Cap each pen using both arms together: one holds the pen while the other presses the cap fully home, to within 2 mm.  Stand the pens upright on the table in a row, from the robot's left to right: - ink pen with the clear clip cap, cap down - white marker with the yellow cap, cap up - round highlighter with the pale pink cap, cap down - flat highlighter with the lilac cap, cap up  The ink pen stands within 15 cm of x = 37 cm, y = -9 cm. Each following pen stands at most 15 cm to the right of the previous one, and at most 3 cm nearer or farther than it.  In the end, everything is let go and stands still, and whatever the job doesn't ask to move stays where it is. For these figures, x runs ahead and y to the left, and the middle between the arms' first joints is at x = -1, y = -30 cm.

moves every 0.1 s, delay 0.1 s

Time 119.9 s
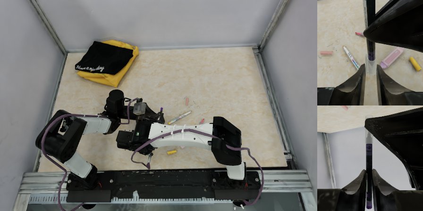C561 R496694348520567572408488536008 L495710351599510493492512401015

L490504500498499501521
R498494504505500502493 L481505500497500502500
R494493508506499503493 L470506498496498503500
R491495511505499503493 L463506494495497503500
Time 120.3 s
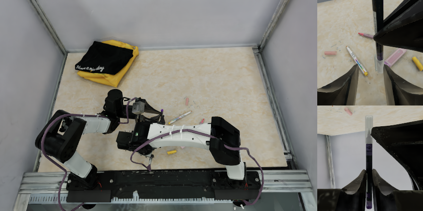C561 R497696347521570568407492537008 L493709353599509496495514401036

R490497513504498503493 L458509483491493506500
R489499513503498503493 L455515476487488508500
R490498513503497503493 L453519472484484509500
R490498512502497502493 L452523473483481510500
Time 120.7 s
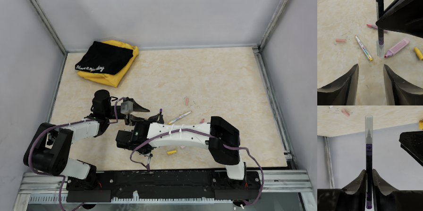C561 R496697348520570569407491536008 L481707353599511507505515401036

R491498509502497502493 L464526479483485509500
R492498509502497501493 L464530479481485509500
R492498510502497501493 L463533477480484509500
R492498509502498501493 L466533477480486509500
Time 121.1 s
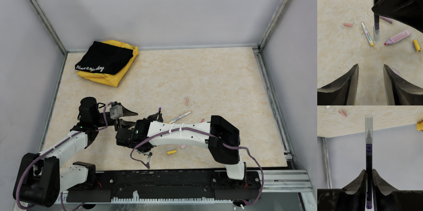C561 R495697350519570568407491535008 L469706350596516523522512403036

R491499511502498501493 L464531475481485509500
R488499513502497501493 L463533473480484509500
R488497512502497502493 L468534475480486507500
R484496516502497502493 L466535471479485507500
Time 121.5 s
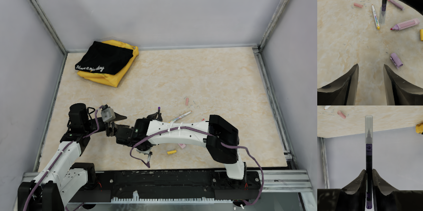C561 R494699351519571568406493534008 L458708347589524539538509408036

R480496518502497503493 L465537469477485507500
R481495517502498503493 L471535472478487505500
R477497520503497503493 L469533471478486505500
R474498523503497502493 L470527470481486505500
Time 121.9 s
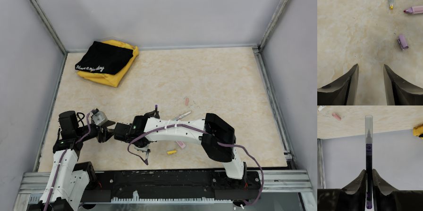C561 R491701354519572567406495533008 L446713344579533552554503416036

R467500528503496502493 L463524470481482506500
R463503533503497501493 L461520472482480507500
R461505535503496501493 L465519471482482506500
R460506535503496500493 L469518471482483506500
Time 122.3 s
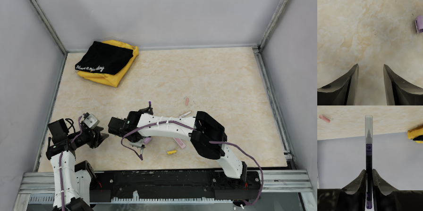C561 R483704361519572567405496531008 L432718340561545565572501431036

R470501526504496501493 L483516474484489502500
R470502526504496501493 L484515476484489502500
R472502525504496500493 L484513478485489501500
R474499524504497501493 L486511481487490500500
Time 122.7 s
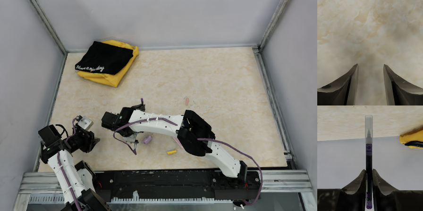C561 R475709368519572567404498529009 L422721336545556570583502444036

R478503523504498500493 L485510482488488500500
R483504519504498498493 L489510482489490500500
R483502518504498499493 L489508483489490500500
R486499516504498499493 L493506485490492499500
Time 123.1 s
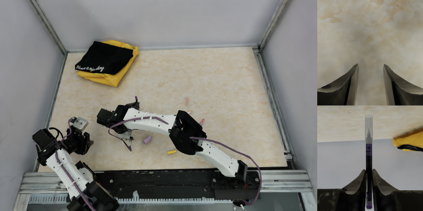C561 R468713373518572567404498528009 L414723333532563571590504456036

R491498514504498499493 L496505487491493498500
R493495512504498500493 L499506487492494497500
R494494511505499501493 L499506488492494496500
R494494511505499501493 L500505488493494496500
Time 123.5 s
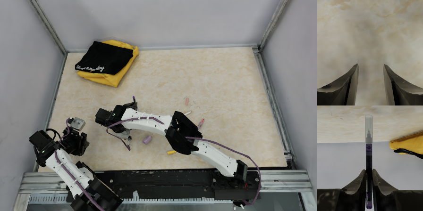C561 R466717375518572567403500526009 L409724332523567571593507463036

R494495510505499501493 L502504489494495496500
R493495511505500502493 L502504490494495496500
R493494511505500502493 L501504490494495496500
R493492511505500503493 L504503491495496495500
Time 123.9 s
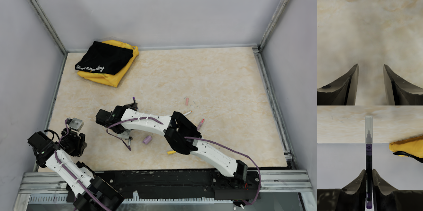C561 R466719375519572567403502526009 L407724331518569570594508467036

R495491510505500503493 L505503492495497494500
R496490509505500502493 L508502494496498494500
R496490509505500502493 L509502494496499493500
R496490509505500502493 L509502494496499493500
